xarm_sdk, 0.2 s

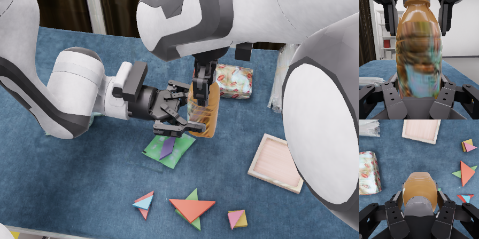R 460 -43 199, 0 -2 -100, -100 7 0, 57. L 459 -40 116, -8 -100 0, -100 8 0, 60. Camera -90 -79 820, 60 10 -80, 16 -99 0
right.set_servo_cartesian([459.8, -43.4, 199.3, 179.9, -1.4, -94.3])
right.set_gripper_position(571)
left.set_servo_cartesian([459.3, -40.5, 115.7, -179.3, -89.7, -95.1])
left.set_gripper_position(599)

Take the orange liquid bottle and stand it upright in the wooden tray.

right.set_servo_cartesian([459.1, -41.1, 192.2, 180.8, -0.9, -94.8])
right.set_gripper_position(168)
left.set_servo_cartesian([460.3, -41.3, 116.7, -150.4, -89.9, -124.0])
left.set_gripper_position(203)
